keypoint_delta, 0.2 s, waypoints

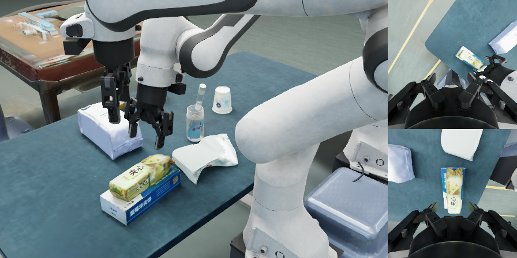R -126 588 915, -16 97 -20, 79 0 -62, 85. L -149 404 748, 0 100 0, 7 0 100, 85. Camera 758, 0 52 86, 100 0 0

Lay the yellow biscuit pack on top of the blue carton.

done
